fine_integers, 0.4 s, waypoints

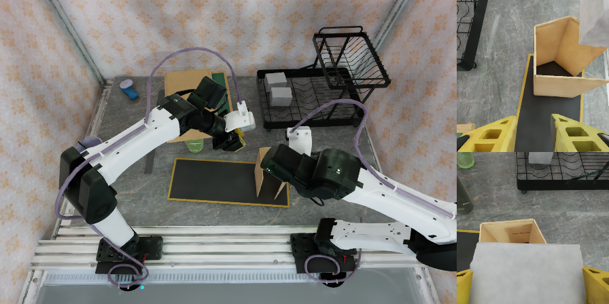R 188 -179 252, 70 -5 -71, -2 -100 6, 79. L 266 -48 229, 5 -69 -72, -100 -8 1, 29. Camera -131 -2 854, 49 -1 -87, -2 -100 0
18827,-17869,25215,28514,81,11743,7901,26584,-4785,22855,18540,-17000,7352,2895

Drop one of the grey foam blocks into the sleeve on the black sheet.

22012,-15824,24979,29164,1116,12045,7598,26578,-4781,22851,18554,-16992,7343,2990
